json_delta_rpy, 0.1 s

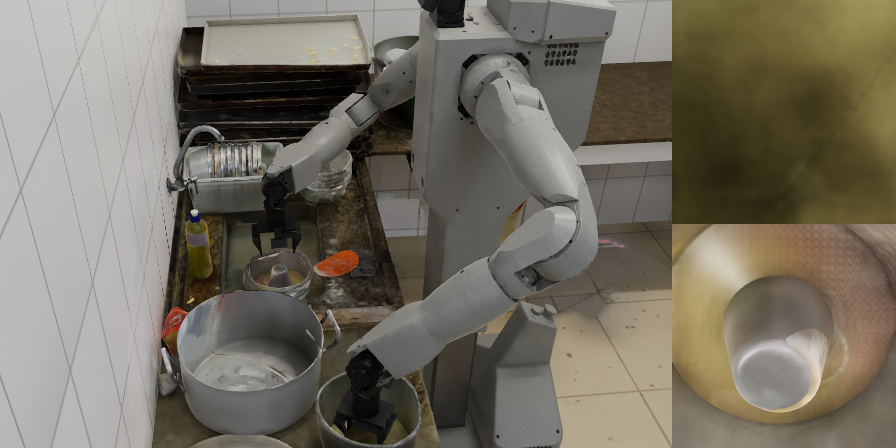R 502 -53 71, 0 1 -100, 100 4 0, 85. L 351 597 53, 0 0 -100, -87 49 0, 68. Camera 522 1645 1315, -9 -82 -56, -99 11 0

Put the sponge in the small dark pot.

{"right": {"position": {"x": 0.9, "y": 0.4, "z": 1.1}, "rotation": {"roll": 0.2, "pitch": 0.0, "yaw": -0.1}, "grip": 0.96}, "left": {"position": {"x": 1.3, "y": -0.1, "z": -1.8}, "grip": 0.68}}
